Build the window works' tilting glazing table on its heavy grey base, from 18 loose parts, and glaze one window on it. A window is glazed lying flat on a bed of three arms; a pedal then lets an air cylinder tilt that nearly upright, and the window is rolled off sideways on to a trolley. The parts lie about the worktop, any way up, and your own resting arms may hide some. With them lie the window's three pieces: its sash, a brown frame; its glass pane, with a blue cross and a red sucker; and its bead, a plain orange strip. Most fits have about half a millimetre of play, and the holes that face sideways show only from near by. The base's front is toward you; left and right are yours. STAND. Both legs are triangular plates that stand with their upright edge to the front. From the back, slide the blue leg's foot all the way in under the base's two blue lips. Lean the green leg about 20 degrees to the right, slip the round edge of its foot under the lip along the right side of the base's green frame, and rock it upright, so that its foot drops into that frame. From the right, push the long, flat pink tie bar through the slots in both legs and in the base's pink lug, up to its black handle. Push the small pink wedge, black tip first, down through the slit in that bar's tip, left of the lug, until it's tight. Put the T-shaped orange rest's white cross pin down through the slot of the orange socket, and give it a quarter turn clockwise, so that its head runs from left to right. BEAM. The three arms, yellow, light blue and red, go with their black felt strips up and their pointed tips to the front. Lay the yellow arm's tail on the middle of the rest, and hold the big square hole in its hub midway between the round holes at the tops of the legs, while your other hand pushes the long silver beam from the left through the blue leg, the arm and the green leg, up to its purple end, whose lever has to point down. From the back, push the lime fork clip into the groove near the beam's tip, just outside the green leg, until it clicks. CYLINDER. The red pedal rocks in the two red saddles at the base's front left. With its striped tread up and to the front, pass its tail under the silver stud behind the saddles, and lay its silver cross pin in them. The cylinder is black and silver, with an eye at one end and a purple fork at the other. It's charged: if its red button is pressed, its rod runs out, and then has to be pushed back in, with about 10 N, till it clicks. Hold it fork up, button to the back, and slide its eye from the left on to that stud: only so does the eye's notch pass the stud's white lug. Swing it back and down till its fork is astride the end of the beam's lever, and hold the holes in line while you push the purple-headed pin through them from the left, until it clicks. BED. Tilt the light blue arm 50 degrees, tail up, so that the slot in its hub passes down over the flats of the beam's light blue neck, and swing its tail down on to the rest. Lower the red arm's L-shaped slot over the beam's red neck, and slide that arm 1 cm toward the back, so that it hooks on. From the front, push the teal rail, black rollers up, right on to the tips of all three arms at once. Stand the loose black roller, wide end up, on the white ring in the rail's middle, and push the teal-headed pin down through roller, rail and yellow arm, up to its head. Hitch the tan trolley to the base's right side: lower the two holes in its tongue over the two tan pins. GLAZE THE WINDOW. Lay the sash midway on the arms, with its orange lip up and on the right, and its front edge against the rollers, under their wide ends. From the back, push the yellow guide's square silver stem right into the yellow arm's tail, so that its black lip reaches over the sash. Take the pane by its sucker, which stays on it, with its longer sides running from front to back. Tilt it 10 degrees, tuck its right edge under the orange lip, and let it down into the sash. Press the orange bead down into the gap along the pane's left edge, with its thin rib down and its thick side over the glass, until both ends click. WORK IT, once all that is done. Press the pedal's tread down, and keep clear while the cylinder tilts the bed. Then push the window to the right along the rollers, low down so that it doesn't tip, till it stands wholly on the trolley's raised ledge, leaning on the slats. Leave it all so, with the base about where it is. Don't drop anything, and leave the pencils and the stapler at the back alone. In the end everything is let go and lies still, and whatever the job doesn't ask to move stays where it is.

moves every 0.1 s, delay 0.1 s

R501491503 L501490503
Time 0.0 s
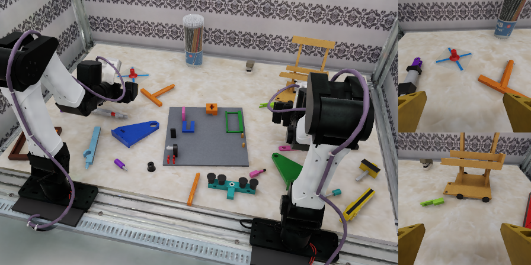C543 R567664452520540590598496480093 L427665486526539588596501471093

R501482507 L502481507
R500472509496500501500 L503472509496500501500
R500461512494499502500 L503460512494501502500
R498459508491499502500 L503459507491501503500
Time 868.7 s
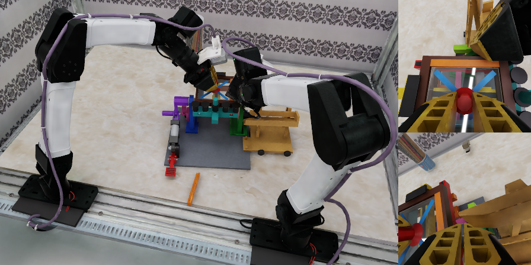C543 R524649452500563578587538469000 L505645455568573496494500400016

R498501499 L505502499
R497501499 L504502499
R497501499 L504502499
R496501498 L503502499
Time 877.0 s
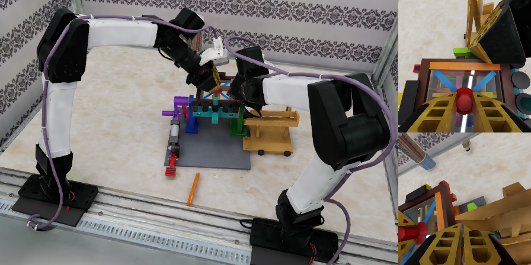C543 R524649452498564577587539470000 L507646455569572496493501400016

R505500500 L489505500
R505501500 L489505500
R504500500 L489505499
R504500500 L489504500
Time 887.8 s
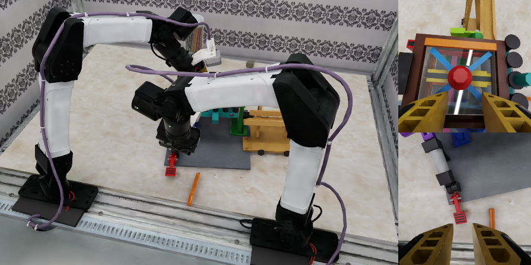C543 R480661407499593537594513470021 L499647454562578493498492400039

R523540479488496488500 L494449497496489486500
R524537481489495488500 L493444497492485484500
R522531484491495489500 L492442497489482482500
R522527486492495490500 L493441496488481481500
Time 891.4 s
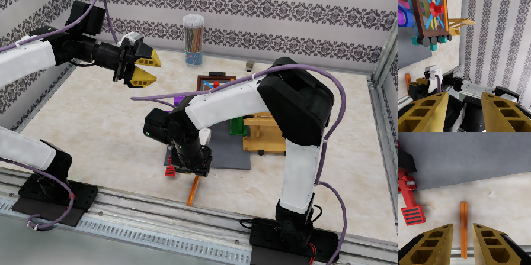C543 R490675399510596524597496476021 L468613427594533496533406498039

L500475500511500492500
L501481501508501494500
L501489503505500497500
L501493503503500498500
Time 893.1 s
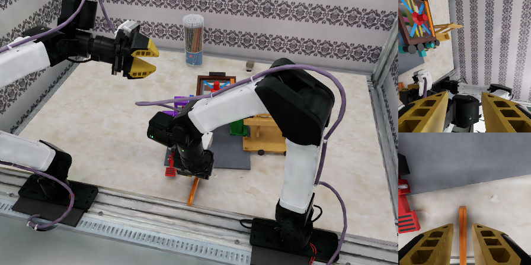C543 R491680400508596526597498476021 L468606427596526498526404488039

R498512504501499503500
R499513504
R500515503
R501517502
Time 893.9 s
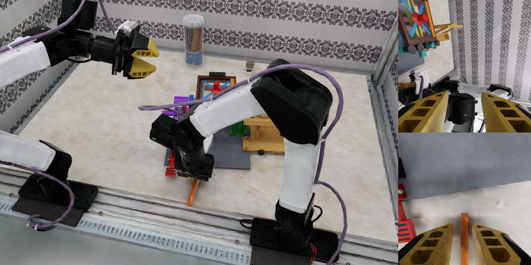C543 R490682402506596527597501476021 L468606428596527498526404488039

R501509499
R501509499
R501507499
R500504500
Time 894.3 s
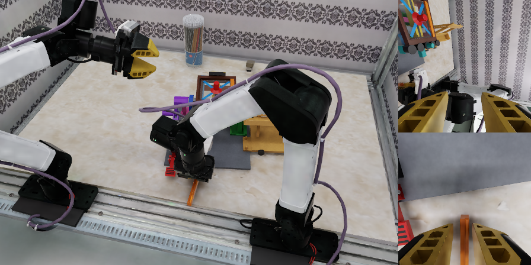C543 R491684402506596527597500476021 L468606428596527498526404488039

hold
hold
hold
hold
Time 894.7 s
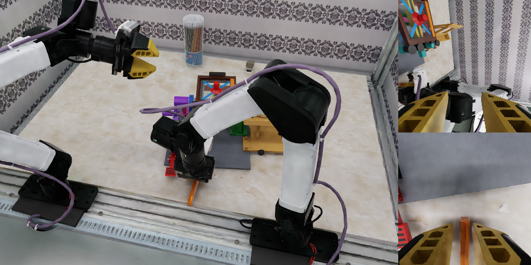C543 R491684402505596527597501477021 L468606428596527498526404488039

R500501498
hold
hold
hold
R501500499500501500478
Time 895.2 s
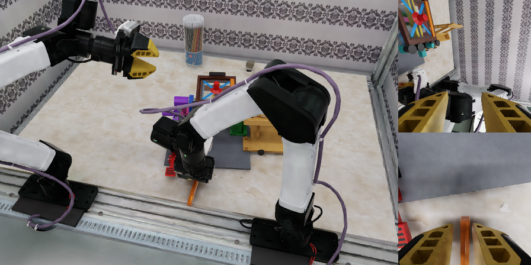C543 R491685402505596527597501477021 L468607427596527498526404488039

R501500499500501500478
R501500499500501500490
R501500499500500500490
R501500500500500500490
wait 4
R500489500 L507502500500500500491
R501479499 L514504500500501500491
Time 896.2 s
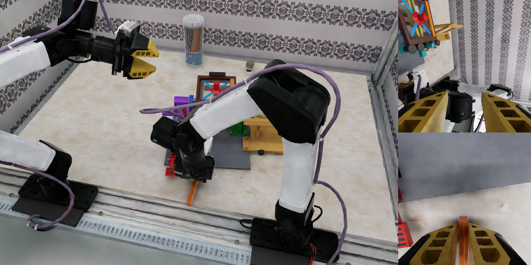C543 R491685402505596527597501477010 L468607428596527498526404488036

R505465498499501498490 L518504500500500500495
R508452497499501496490 L519503501
R504442502501502500490 L515500503502497499500
R504440504503504502490 L512500505502497499500
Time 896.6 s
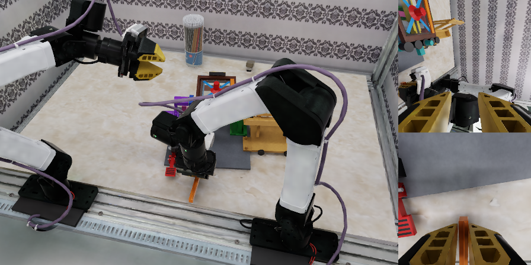C543 R491676401506596526597500477010 L473608426596528495527404489031

R506443505504505503490 L511501505501497499500
R506446509505508509490 L509501504501497499500
R505449513507511514490 L506500503501497498500
R501454517507512520490 L504499503501497498500
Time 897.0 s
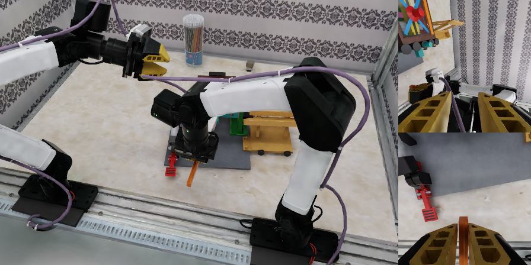C543 R493663404501595530595508471010 L474609427596528496528405489031

R493459518508511523490 L504500503501498498500
R486463521509510526490 L503501502
R481466523510509528490 L503502502
R480466526512509529490 L502503501
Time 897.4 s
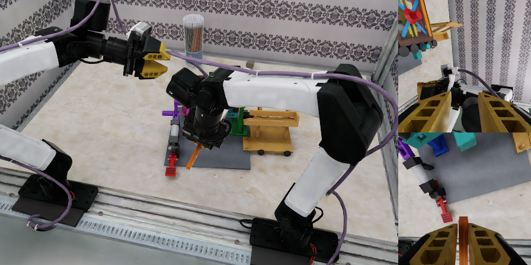C543 R493654409487592536588528462011 L475608428596527497526404488031

R480464527513508530490 L502504500
R480459529515507531490 L501502500
R481455530516507532490
R483451530518506533490
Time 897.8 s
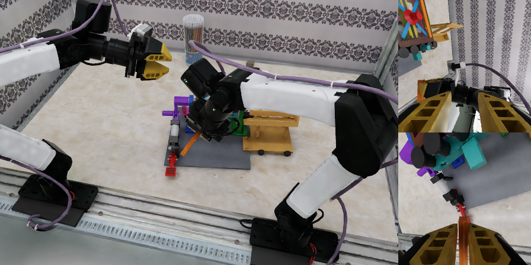C543 R492649415470584546575550457011 L475608428596527498526404488031

R484447530519506533490
R486443529520505533490
R486438529521504533490
R489435527523503532490
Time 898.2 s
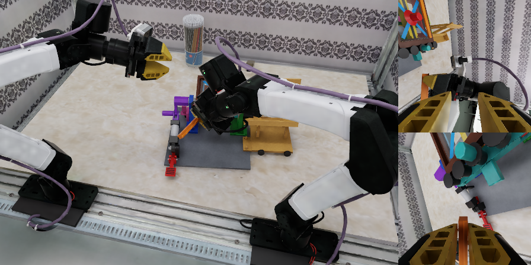C543 R492641422456569558557571459011 L476608428596527498526404488031

R492433525524502532490
R495430522526501531490
R497427519527501531490
R498423515528500530490
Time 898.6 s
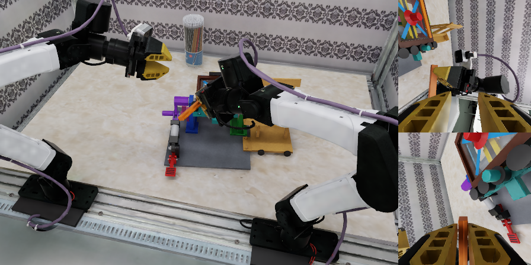C543 R494633427447548570538587469011 L476608428596527498526404488031

R501421512529499530490
R503420509531499529490
R506420505531499529490
R506420501532498528490
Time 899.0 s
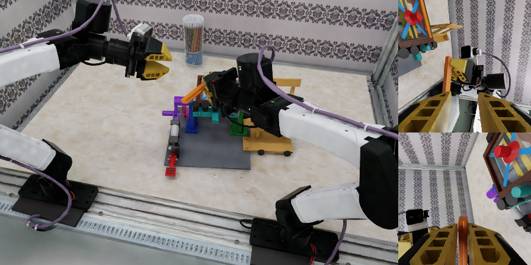C543 R496623431442524578518597484011 L476608428596527498526404488031

R507419498533497528490
R504425497532496527490
R501432496530495527490
R493449498524494524490
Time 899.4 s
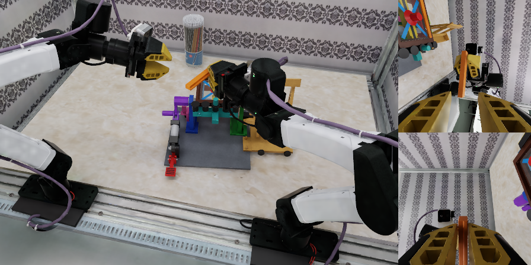C543 R498613433440497580498600502011 L476608428596527498526404488031

R487464499519493521490
R490465496516494516490
R490465495515494515490
R489465493514494514490
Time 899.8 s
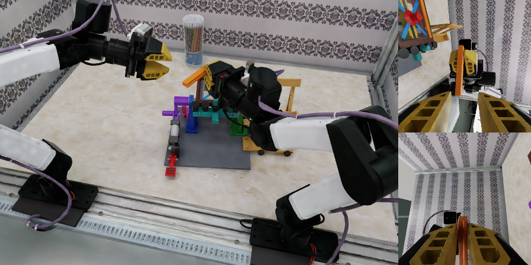C543 R496615436439488578487599506011 L476608428596527498526404488031

R487473495512494512490
R491475493510495509490
R493472493511496509490
R493471493511496509490
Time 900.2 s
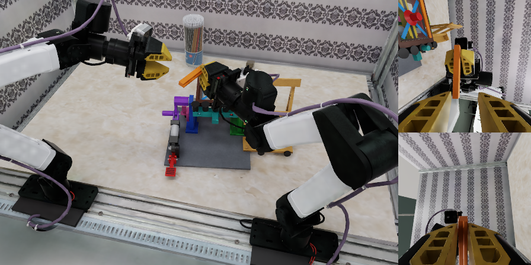C543 R493616437438484577483598506011 L475608428596527498526404488031

R492476494510496509490
R493478494509496508490
R493478494509497508490
R493476494509497508490
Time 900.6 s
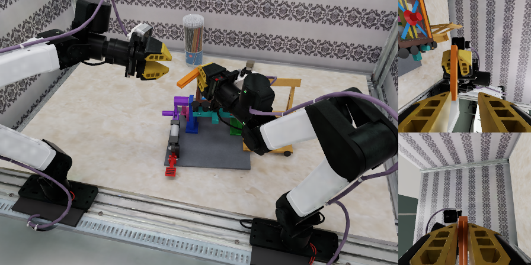C543 R492618437437483576480598505010 L475608428596527498526404488031

R493477494509497508490
R496476494509497507490
R498474494509498507490
R498472494509498507490
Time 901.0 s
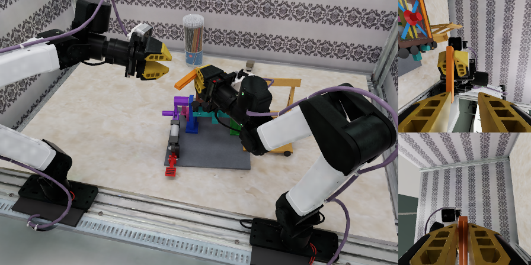C543 R490619437436483575479598505010 L475608428596527498526404488031

R498472494509498506490
R498473494509498506490
R498473494509498506490
R498475494509498506490
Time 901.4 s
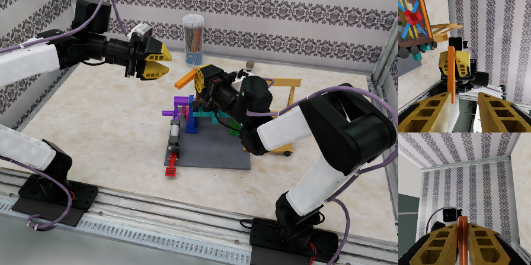C543 R490617437436481574478597506010 L475608428596527498526404488031

R499478496507499505490
R499483497506499503490
R500489499503500502490
R500492500
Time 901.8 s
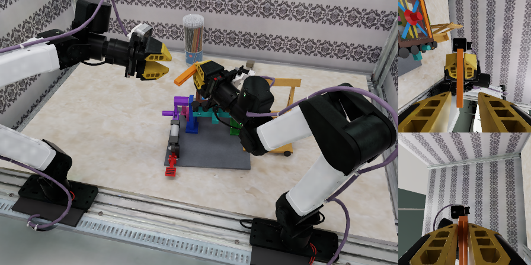C543 R490613436436475573474596511010 L475608428596527498526404488031

R499494501
R500495501
R500497500
hold
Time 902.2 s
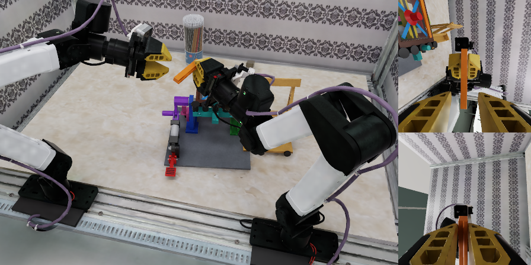C543 R490612436436473572473596512010 L475608428596527498526404488031

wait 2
L505502500500499500491
L510503500501499500491
L515504501501497500500
R500502501 L517503507502495500500
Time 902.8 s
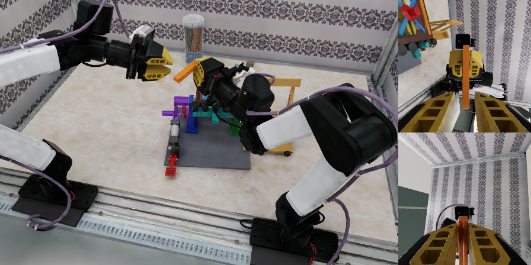C543 R490611435436472572473595513010 L477609425596527495527404487023

R499503501 L514502511501494499500
R499503501 L514503514500494499500
R499503501 L513503513500495499500
R500503501 L512503511500496499500
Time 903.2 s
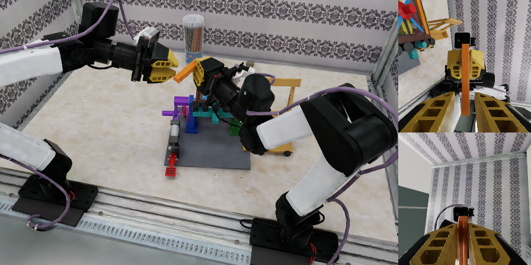C543 R490611435436472572473595513010 L480610425596528497527405486023

R500503501 L512503510499496499500
R500502501 L513502510499496499500
L512503510499496499500
L513503511499496499500
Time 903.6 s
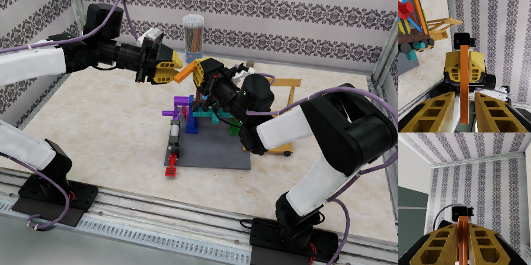C543 R490612436436473572473596512010 L482611425596528497527405487023

L513501511500496499500
L511501510500497499500
L509500510500497499500
L506497510500496498500
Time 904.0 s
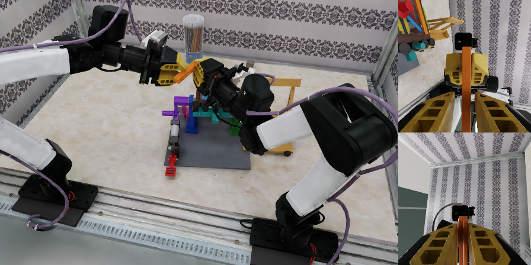C543 R490612436436473572473596512010 L484612425596529497528405487023

L506497510500496498500
L506497510500496498500
L506497509500497498500
L505498508
